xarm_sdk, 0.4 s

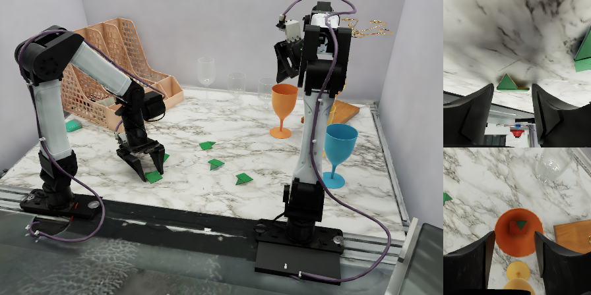R 475 -231 216, 49 58 -65, 76 -65 -1, 52. L 168 121 13, -14 -16 -98, 79 -62 -1, 52. Camera -641 -243 687, 81 16 -56, 19 -98 0
right.set_servo_cartesian([474.9, -231.2, 215.9, -179.4, -49.6, 48.7])
right.set_gripper_position(507)
left.set_servo_cartesian([167.8, 121.2, 12.6, -179.6, 12.1, 51.9])
left.set_gripper_position(504)

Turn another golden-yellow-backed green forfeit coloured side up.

right.set_servo_cartesian([475.0, -231.2, 215.9, -179.6, -49.5, 48.9])
right.set_gripper_position(504)
left.set_servo_cartesian([166.8, 121.8, 14.6, -179.0, 12.2, 51.9])
left.set_gripper_position(326)
